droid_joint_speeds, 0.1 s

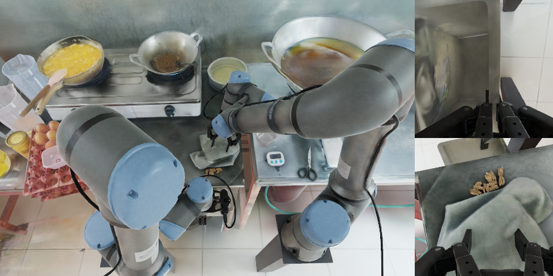R joints -50 -107 -121 -52 116 -128, 355 -32 42, -40 24 -89, 30 95 12, 58. L joints -131 -106 -159 -2 93 48, 119 42 -62, 7 0 -100, -100 -1 -7, 5. Camera -166 3 930, 54 2 -84, -1 -100 -3

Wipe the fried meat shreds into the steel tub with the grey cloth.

[0.07, 0.12, -0.18, 0.16, 0.01, 0.14, 0.34, 0.00, 0.00, 0.00, 0.00, 0.00, 0.00, 1.00]
